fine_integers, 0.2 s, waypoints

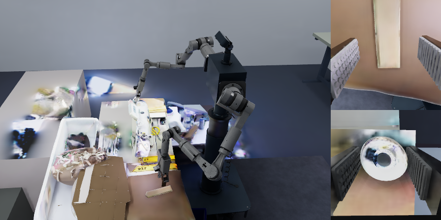R 509 -581 30, 31 -2 -95, -6 -100 0, 47. L 391 427 100, 8 3 -100, 22 -98 -1, 60. Camera 495 1561 1365, -9 -82 -56, -99 11 0
50852,-58075,3018,30909,-921,4869,4665,39110,42699,9976,-31028,-3482,-1296,5963

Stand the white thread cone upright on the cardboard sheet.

50748,-57954,2357,30918,-944,4835,3861,39119,42714,9977,-31040,-3500,-1270,6092
